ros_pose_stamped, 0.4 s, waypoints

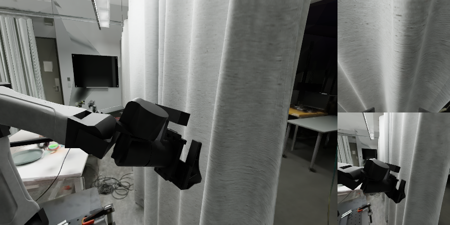R 369 -153 287, 93 9 -34, 10 -99 2, 74. Camera 134 -440 534, 51 83 -25, 86 -52 3
pose: {position: {x: 0.3691, y: -0.1534, z: 0.2869}, orientation: {x: -0.819, y: -0.047, z: -0.572, w: 0.020}}
gripper: {position: 0.0740}

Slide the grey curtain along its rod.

pose: {position: {x: 0.4005, y: -0.3039, z: 0.2587}, orientation: {x: -0.713, y: -0.099, z: -0.685, w: 0.107}}
